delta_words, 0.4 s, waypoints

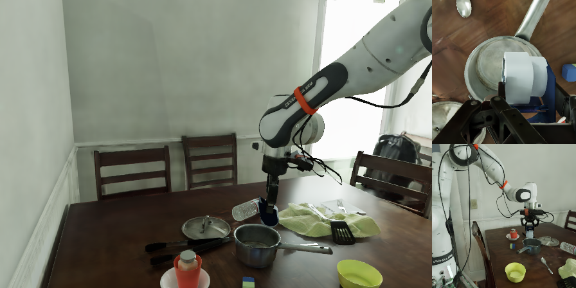R 181 381 836, -4 100 1, -16 0 -99, 55. Camera 578, 1 22 98, 100 -3 0

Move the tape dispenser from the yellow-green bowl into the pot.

R left 18 down 14 away 19 tipnear 1 cw 3 tipright 2 close 40
